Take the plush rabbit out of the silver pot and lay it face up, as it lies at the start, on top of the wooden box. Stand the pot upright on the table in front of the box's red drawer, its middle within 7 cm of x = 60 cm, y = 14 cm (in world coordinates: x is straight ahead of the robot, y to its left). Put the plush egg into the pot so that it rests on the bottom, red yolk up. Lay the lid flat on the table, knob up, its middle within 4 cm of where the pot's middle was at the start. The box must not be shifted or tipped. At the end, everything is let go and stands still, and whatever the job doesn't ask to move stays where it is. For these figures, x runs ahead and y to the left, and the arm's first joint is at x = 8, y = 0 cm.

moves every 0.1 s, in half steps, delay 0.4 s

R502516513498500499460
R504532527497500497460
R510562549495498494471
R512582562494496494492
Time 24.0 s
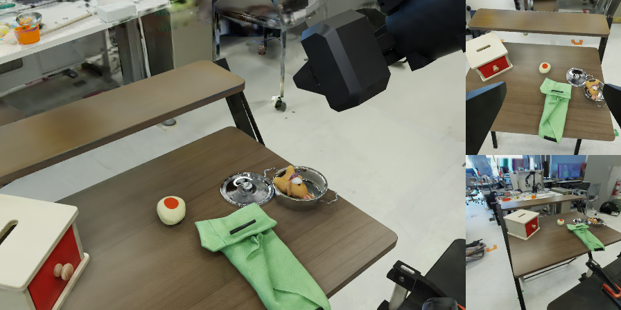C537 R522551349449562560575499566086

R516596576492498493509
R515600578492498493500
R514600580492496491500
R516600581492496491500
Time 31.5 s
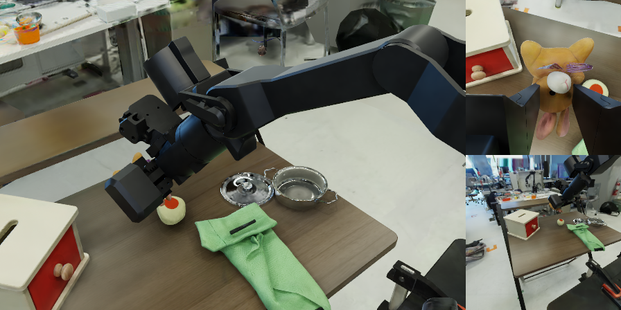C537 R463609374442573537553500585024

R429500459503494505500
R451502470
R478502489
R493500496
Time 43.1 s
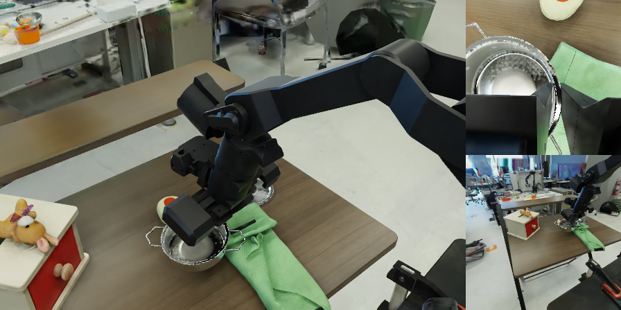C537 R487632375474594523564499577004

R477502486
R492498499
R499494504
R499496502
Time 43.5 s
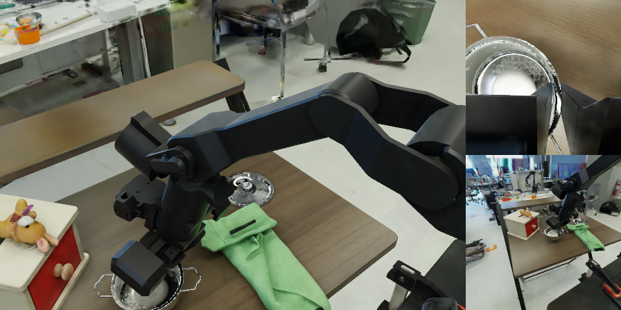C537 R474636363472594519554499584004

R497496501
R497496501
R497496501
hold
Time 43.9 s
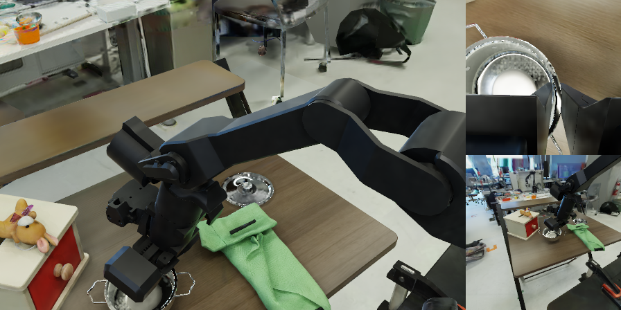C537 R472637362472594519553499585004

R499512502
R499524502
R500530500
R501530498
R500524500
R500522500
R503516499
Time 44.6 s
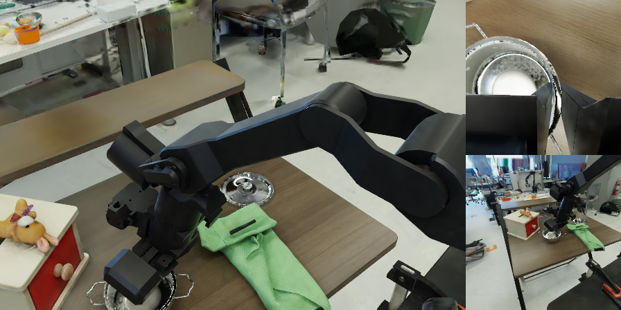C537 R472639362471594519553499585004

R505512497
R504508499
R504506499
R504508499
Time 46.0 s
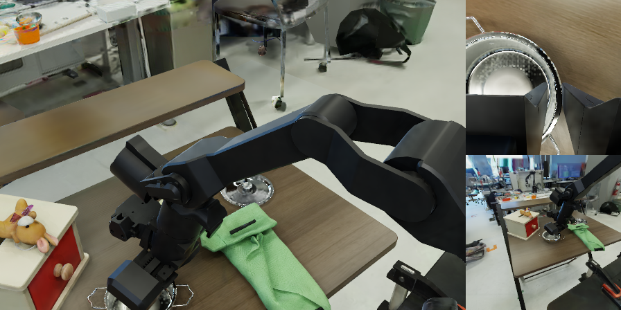C537 R472644363471594519553499585020

hold
hold
hold
hold
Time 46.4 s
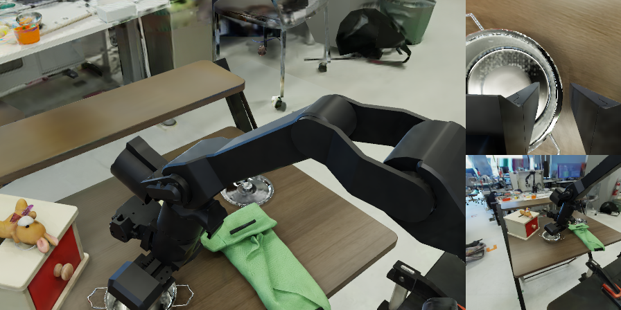C537 R472644363471594519553499585026

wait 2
R500478500500500500540
R500458500500500500540
R502428520503504503531
R506410540505508506509
R512432581508518513500
R518462615513526519500
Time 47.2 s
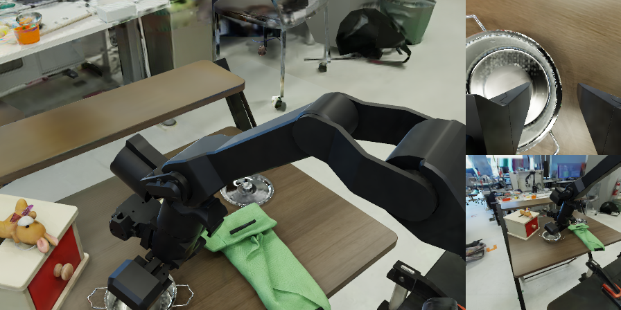C537 R472642362471594519553499585051

R518496623515530519500
R516512614514528517500
R509516583510520514500
R508520555508514509500
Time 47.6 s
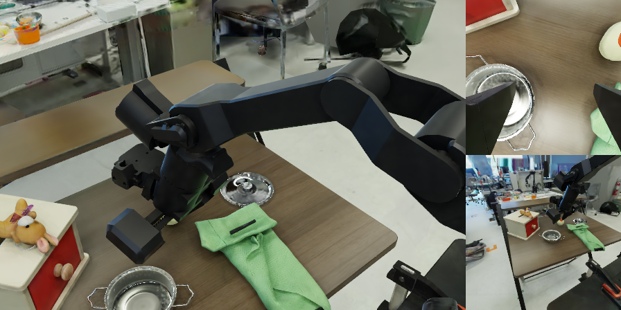C537 R474627377466590528561499579070

R503510524503508505500
R500504506
hold
hold
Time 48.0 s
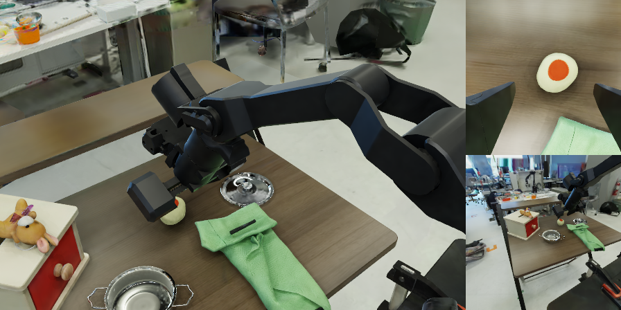C537 R476630394463584539572499569070

hold
hold
R492520506
R486538512
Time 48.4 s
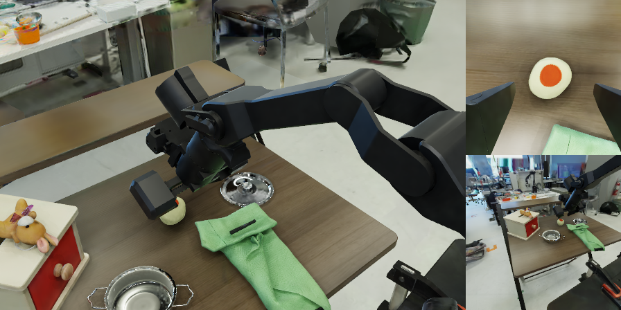C537 R477631395463584541574499567070

R482550517
R480554517
R483540515
R488530511
R494516505
R499504502
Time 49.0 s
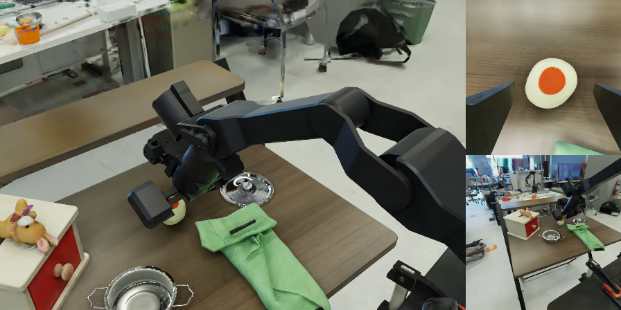C537 R474640398463584541574500567070

hold
hold
hold
hold
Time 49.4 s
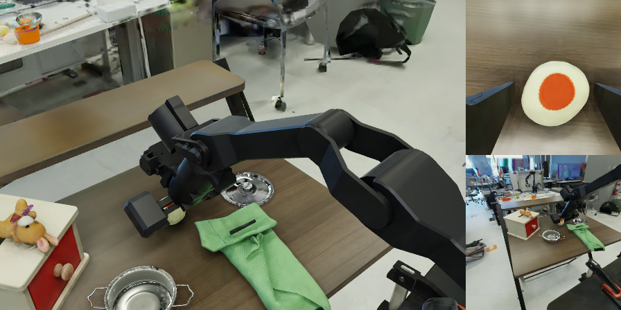C537 R472644399463584541574500567070

R499500502500500500495
R498500499500498500495
R501500503503500499492
R501504498501500498492
R500500500500500500492
R498498499500498500492
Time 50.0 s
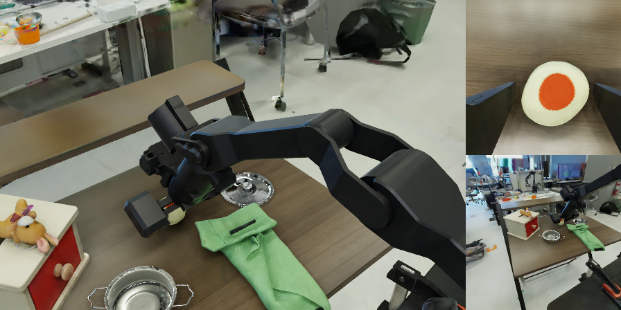C537 R472644399463584541574500567065

R500500500500500500492
R499500502500500500492
R500502500500500500492
R500500500500500500495
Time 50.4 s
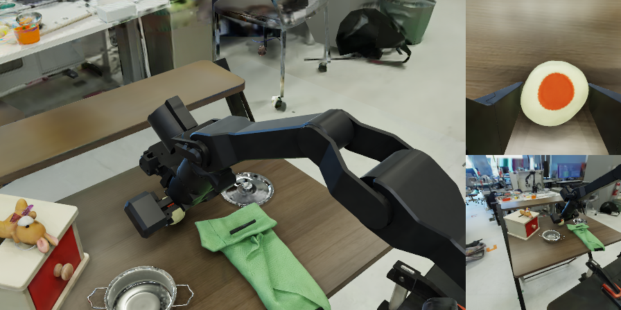C537 R472644399464584541574499567050

R503502499500500500492
R500498500500500500495
R500500500500500500495
R499498502500500500506
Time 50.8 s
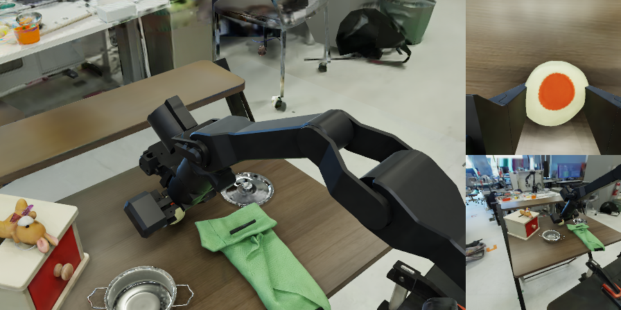C537 R472644399463584541574499568041

hold
hold
hold
R501480496
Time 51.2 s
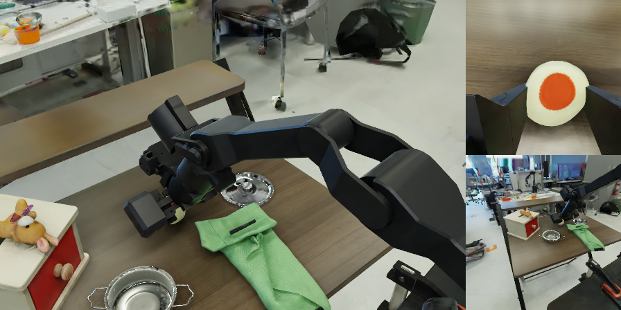C537 R472644399463584541574499568040

R501458496
R501428477500498500500
R499408458498494499500
R492438413495486496500
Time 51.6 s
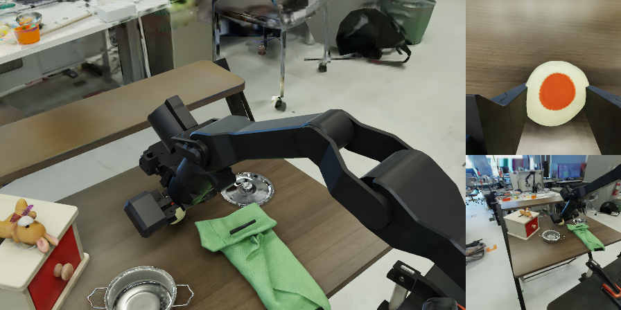C537 R472643399464584541574499568040

R486470384494482492500
R484498367495478490500
R484500367494478492500
R486504378494480492500
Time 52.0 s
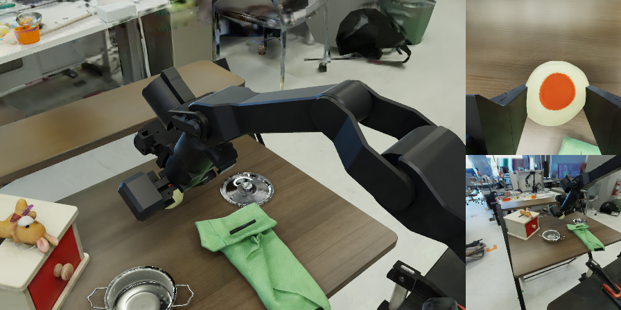C537 R472629393463584539572499569040

R488508387494482492500
R491508415497486495500
R495506444497490497500
R499502477
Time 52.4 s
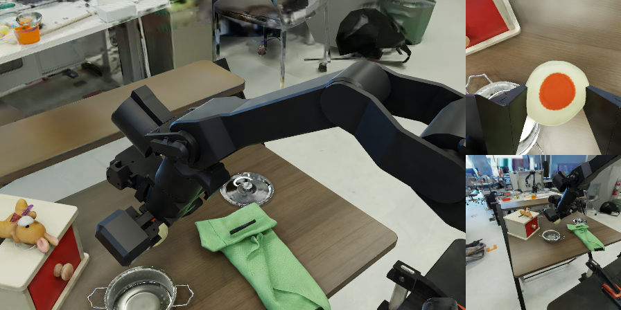C537 R469627368462588530560499580040

R500498494
R500500500
hold
hold
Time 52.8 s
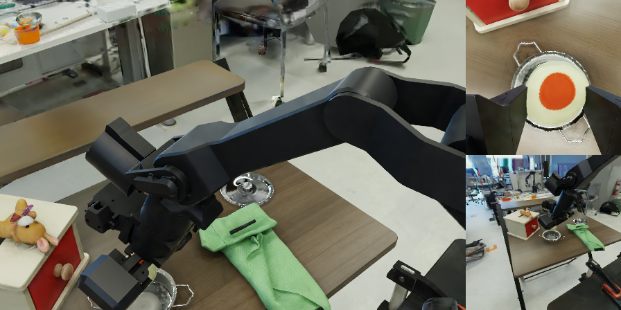C537 R467629353463590524553499585040

hold
R497520503
R495540503
R494552505
R494554505
R496544505
R497534503
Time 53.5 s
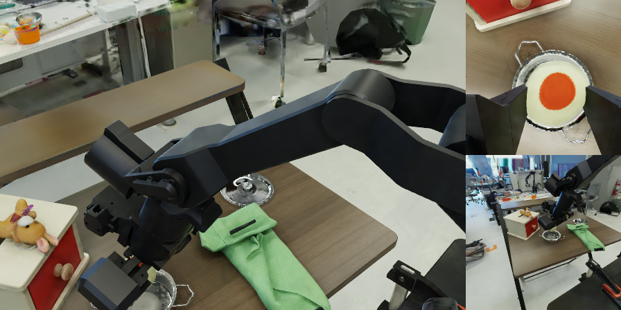C537 R466632353463590524553499585040

R499518502
R499504502
R499500502
hold
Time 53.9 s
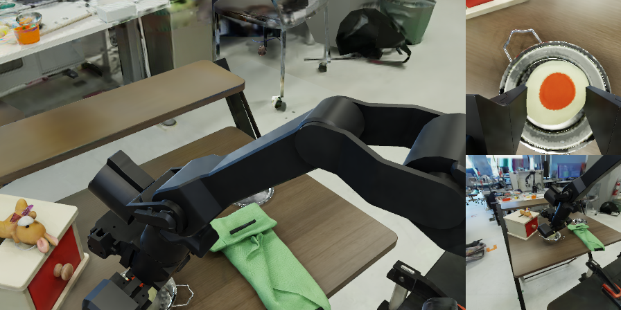C537 R466641353463590524553499585040

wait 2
R500500500502502501520
R500500500502502501520
R503500499500500500512
hold
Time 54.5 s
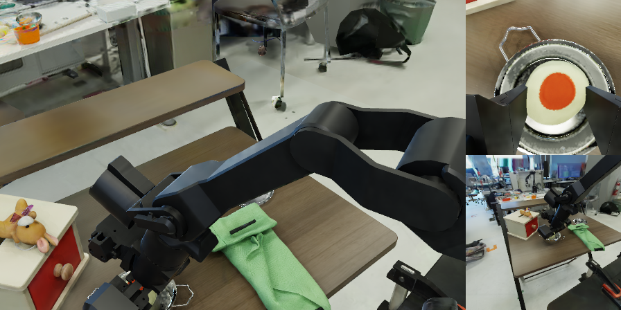C537 R466642354463590524553499585040

hold
hold
hold
hold
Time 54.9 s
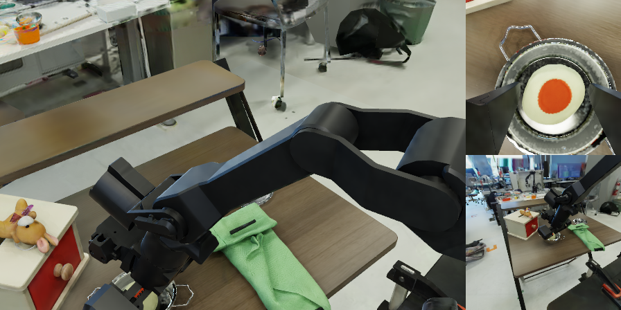C537 R466642353463590524553499585060

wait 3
R500480500
R500458500
R512432521500504500500
R527420540502510501500
R554446574501518503500
R568474595501522503500
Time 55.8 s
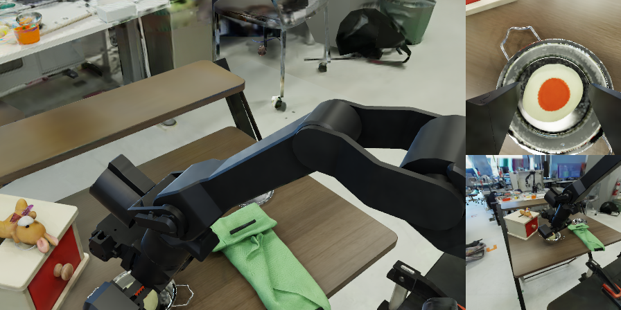C537 R466638353463590524553499585060

R577492606500526500500
R577492606500526500500
R576492606500524500500
R576494606500524500500
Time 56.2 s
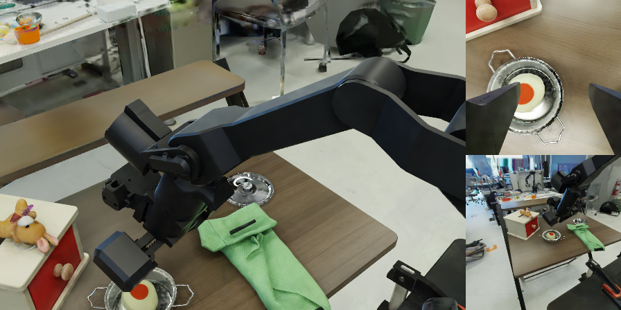C537 R473627364464589528560499580060

R577500606500526500500
R576506606502526501500
R570516598502524501500
R564522590499522502500
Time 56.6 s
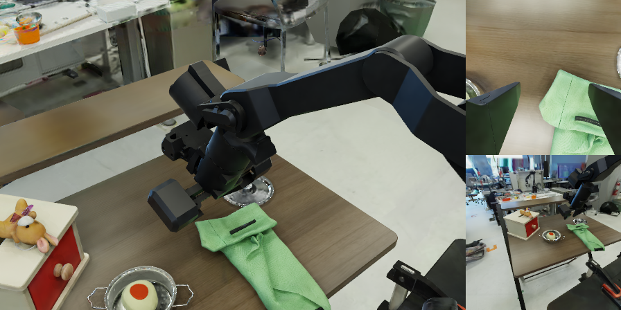C537 R488626385470589534574499568060

R548520566500516500500
R530516545500512500500
R510510520
R504502508
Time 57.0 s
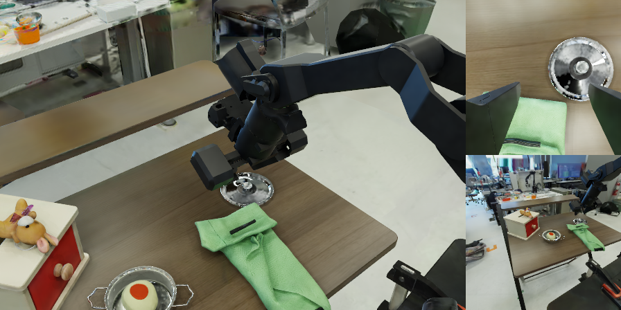C537 R503628405476589539584499554060

hold
hold
hold
hold
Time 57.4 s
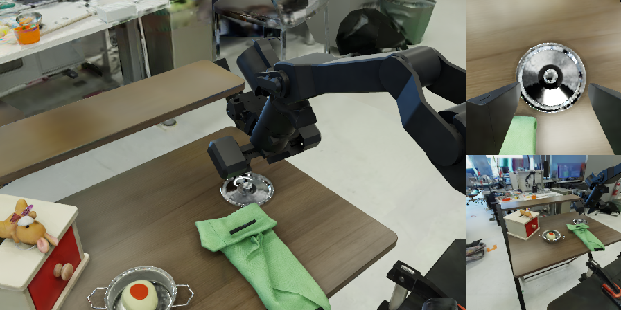C537 R509631413479589541588499548060

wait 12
R496518507502498501476
R489538513502498501476
R486554517501500503489
R486556517501500503509
R489544513
R490534512
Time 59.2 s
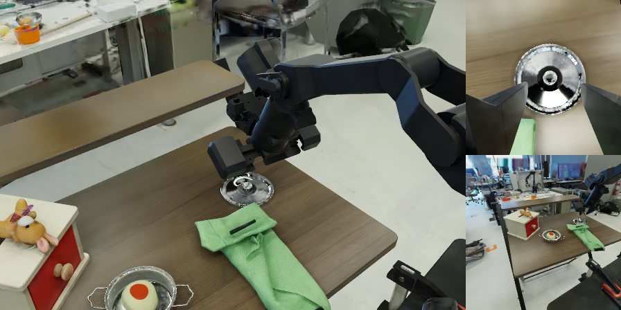C537 R508633414478589541588499548037

R494516506
R497506501
hold
hold
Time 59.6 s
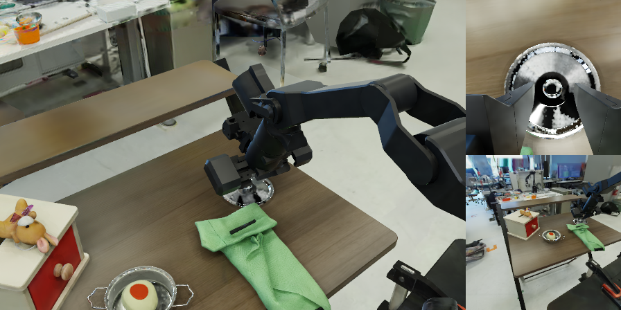C537 R506642417478588542587499548035

hold
hold
R502500501500500500494
R497500501500500500494
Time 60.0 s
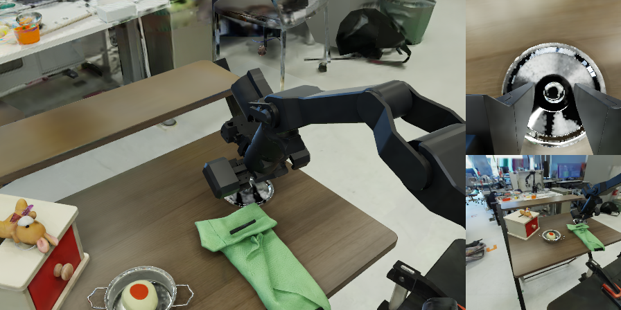C537 R506644417478588542587499549035

R500500500500500500488
R502500501500500500488
R502502501500500500488
R500500500500500500491
R500500500500500500494
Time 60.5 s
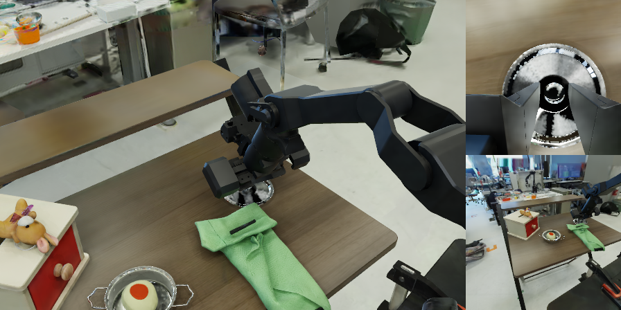C537 R506644417478588542587499549025

R500500500500500500492
R500500500500500500495
R500500500500500500495
R500500500500500500504
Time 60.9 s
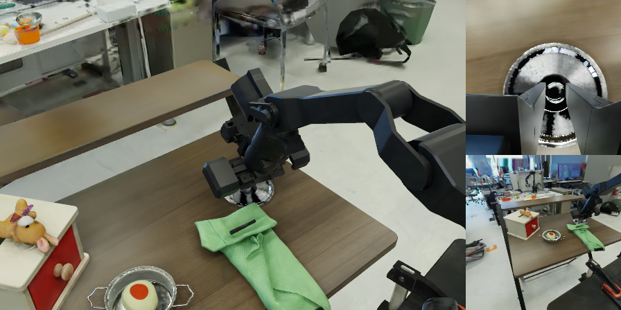C537 R506644417477588542587499549015

hold
hold
hold
R501482498
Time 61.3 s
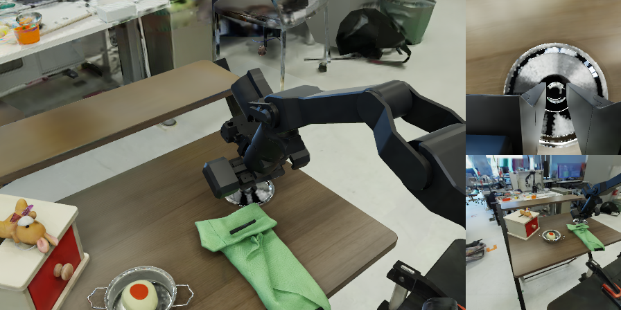C537 R506644417477588542587499549014

R501466498
R508434496
R514412496
R557446493500508500500
R593486490500514500500
R602526488500516500500
R589538490500516500500
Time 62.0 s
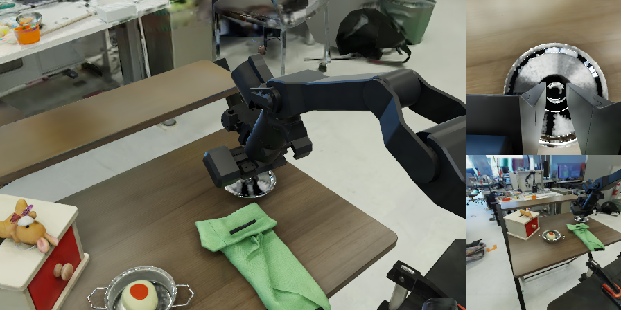C537 R506635417478588542587499548014

R556530495502510501500
R539526496500508500500
R515510499
R504500501
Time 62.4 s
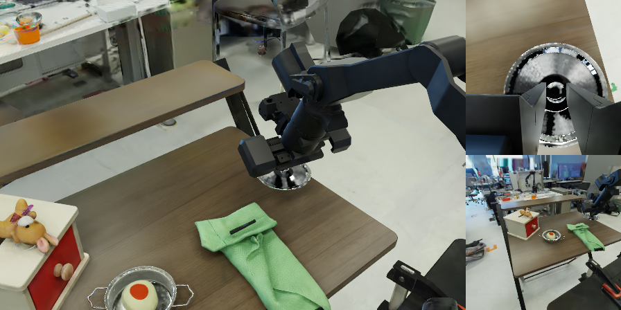C537 R523633415481588543591500540014

hold
hold
hold
hold
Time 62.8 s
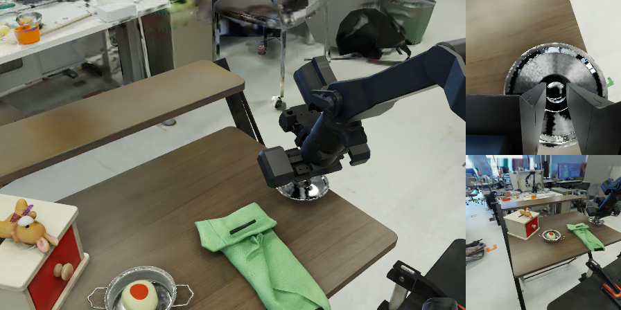C537 R530637414483588544593500537014

R500510500
R500524500
R501528498
R501526498
R500522500
R500520500
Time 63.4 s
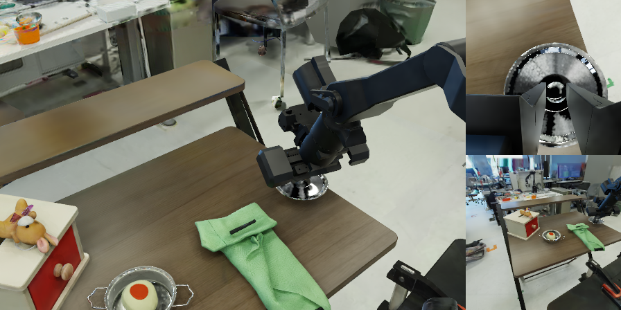C537 R529638414483588545593500537014

R500512500
R501506498
hold
hold
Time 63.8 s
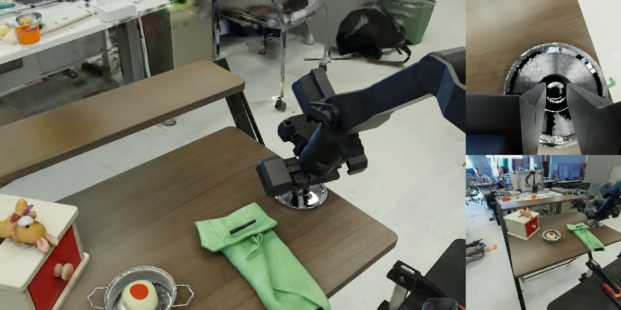C537 R529643414483588545593500537014

hold
hold
R500500500501500498527
R500500500500500500527
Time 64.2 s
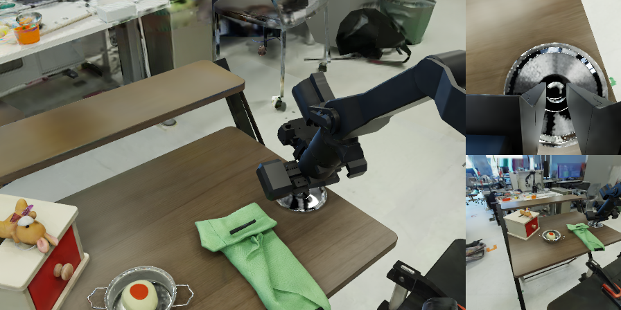C537 R530644414483588544593500537014

R500500500500500500517
hold
hold
hold
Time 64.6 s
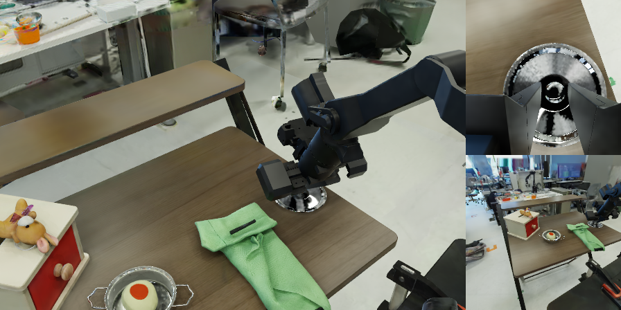C537 R529644414483588545593499537033

hold
hold
hold
hold
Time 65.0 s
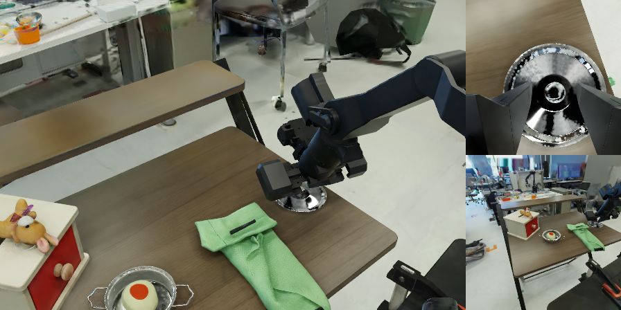C537 R530644414483588545593499537039

R500484500
R500468500
R504440495
R506422489
R505416483
R506420481
R505442485
R506460489
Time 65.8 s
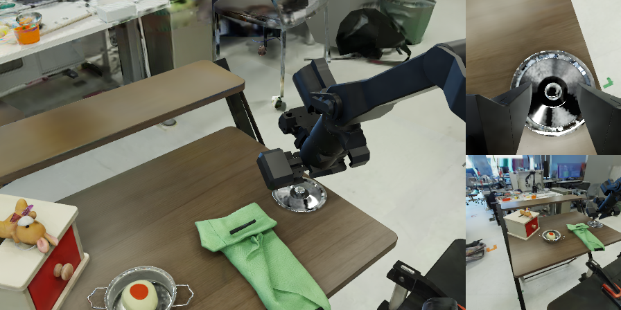C537 R530636413483588545593499536039

R504482495
R501492498
hold
hold
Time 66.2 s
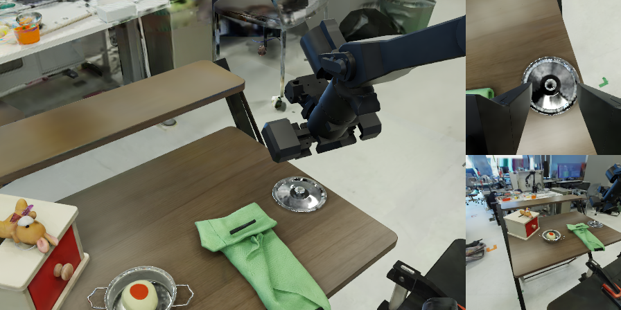C537 R531621411483588545593499536039

hold
hold
hold
hold
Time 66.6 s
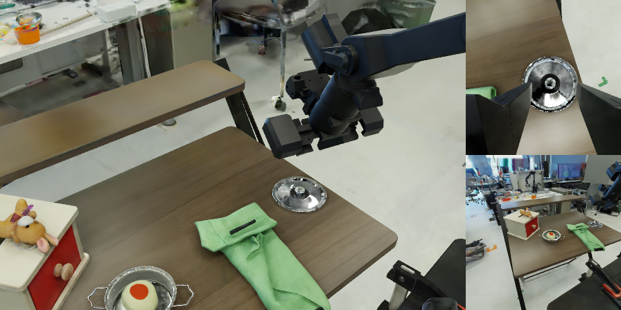C537 R531620410483588545593499536039

hold
hold
hold
hold
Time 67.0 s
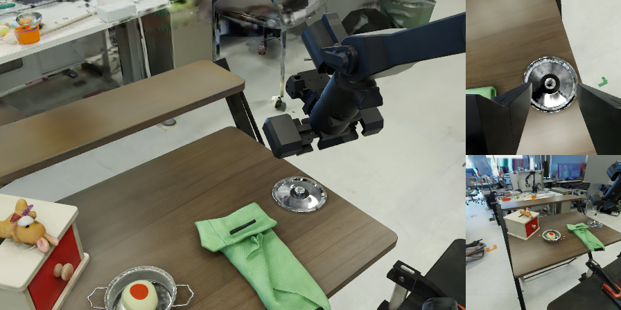C537 R531620410483588545593499536039

hold
hold
hold
hold
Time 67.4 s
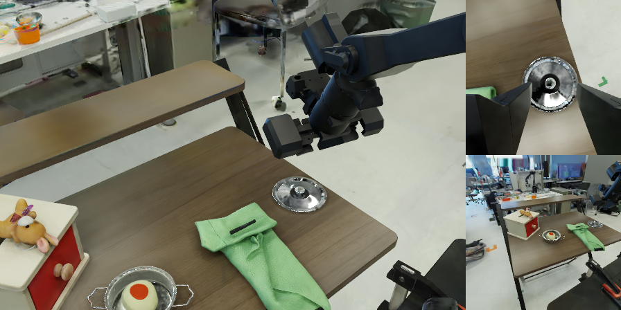C537 R531620410483588545593499536039

done
